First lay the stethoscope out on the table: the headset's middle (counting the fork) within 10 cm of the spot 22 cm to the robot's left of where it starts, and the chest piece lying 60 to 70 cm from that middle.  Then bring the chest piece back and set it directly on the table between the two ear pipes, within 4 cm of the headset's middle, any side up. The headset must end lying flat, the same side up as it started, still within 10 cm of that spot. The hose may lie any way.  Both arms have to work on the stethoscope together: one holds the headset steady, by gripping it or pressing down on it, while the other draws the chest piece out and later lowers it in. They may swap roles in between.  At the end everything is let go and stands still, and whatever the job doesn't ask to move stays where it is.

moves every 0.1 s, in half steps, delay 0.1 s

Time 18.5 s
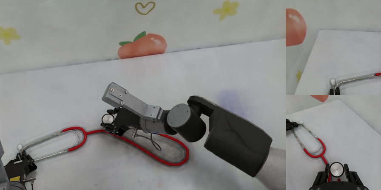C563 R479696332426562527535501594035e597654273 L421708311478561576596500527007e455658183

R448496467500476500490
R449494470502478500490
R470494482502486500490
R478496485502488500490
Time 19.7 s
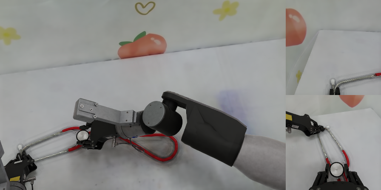C563 R463696320422562507509501600035e588650280 L421708311478561576596500527007e455658183

R487498492502494500490
R492496497
R496496500
R498496502
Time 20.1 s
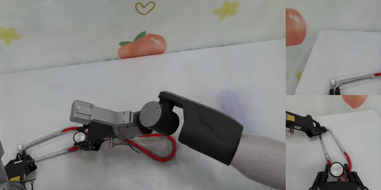C563 R462696319422562505507500600035e586649281 L421708311478561576596500527007e455658183

hold
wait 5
R488504499
R476508499
R452514496
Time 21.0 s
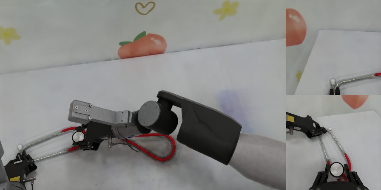C563 R460696319421562505506500600035e584649281 L421708311478561576596500527007e455658183

R438516498
R448512496
R458514497
R464518502
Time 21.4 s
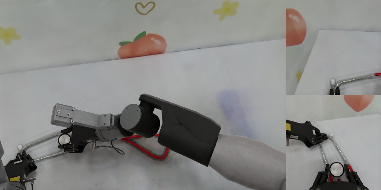C563 R450699319421562505506500600035e575648281 L421708311478561576596500527007e455658183

R466516498
R472510499
R482514500
R490516501
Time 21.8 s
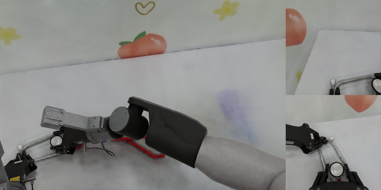C563 R444702318421562505506500600035e568647280 L421708311478561576596500527007e455658183

R496516501e491490507
R496514500e493490509
R496514501
R498514502
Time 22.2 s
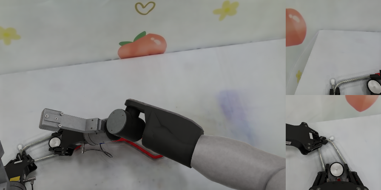C563 R443705318421562505506500600035e566646281 L421708311478561576596500527007e455658183

R500514502
R500510500
R502508498
R504506499
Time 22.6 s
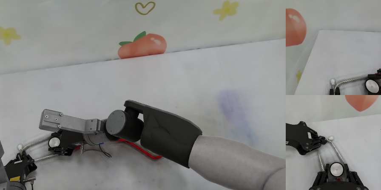C563 R442706319421561505506500600035e565646280 L421708311478561576596500527007e455658183

R504506499
R502506498
R502506498
R502506498
R502506498
R502506498
R502506498
R502504498
R502504498
R502504498
R502504498
R502504498
R502504498
R502504498498500500514
R502504500500500500506
R502504500
hold
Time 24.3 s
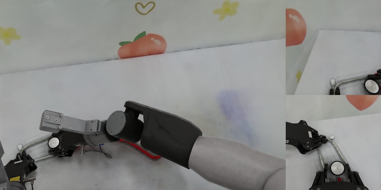C563 R442706318421561505506500600041e565646280 L421708311478561576596500527007e455658183

hold
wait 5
R500494502 L500500500500498500515
R500488502 L500500500500498500515
R504472500 L500496498500500500513
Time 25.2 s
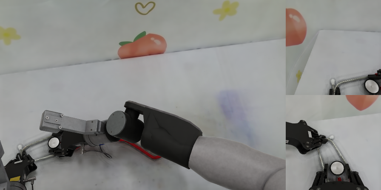C563 R443707318421562505506500600040e565646280 L421708311478561576596500528013e456658183

R506456499 L499490496
R522436499 L505472478
R541428497 L508452467
R555424499 L510436453
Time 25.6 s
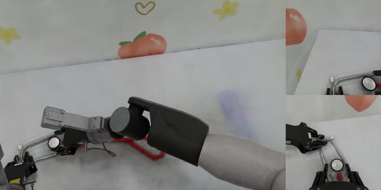C563 R447699318422562505506500600040e572646282 L423705308479562576596499527021e456656180

R559424497 L513430443
R545442497 L512444453
R529458497 L508460467
R511476495 L502480484
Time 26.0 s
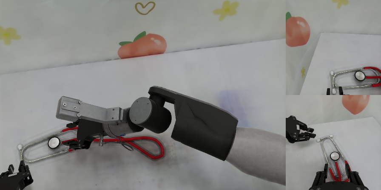C563 R457688318422562505506499600040e584646284 L425694299479562576596500527021e459651171

R500486496 L499490494
R497492496 L498496500
R497492496 L500496502
R498496498 L500494502
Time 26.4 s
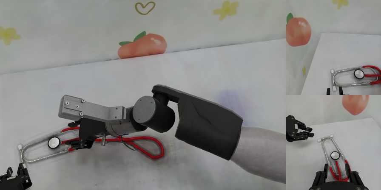C563 R458686318421562505506499600040e585646284 L425693298478562576596500527021e459650169

L500494502
L500496502
hold
hold
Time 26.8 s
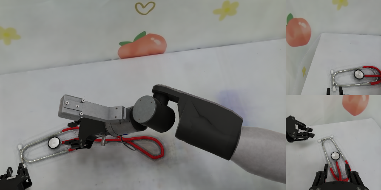C563 R458686318421562505506500600040e585646284 L425693298478562576596500528021e459650169

hold
hold
hold
hold
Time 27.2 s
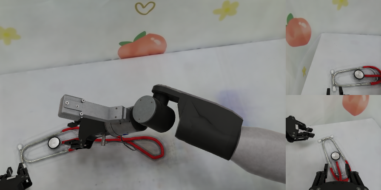C563 R458686317421561505506500600040e585646284 L425693298478562576596500528021e459650169

hold
hold
hold
hold
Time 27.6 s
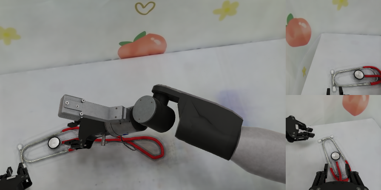C563 R458686317421561505506500600040e585646284 L425693298478562576596500528021e459650169

hold
hold
hold
hold
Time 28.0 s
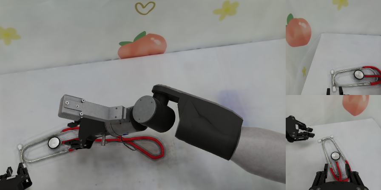C563 R458686317421561505506500600040e585646284 L425693298478562576596500528021e459650169

done
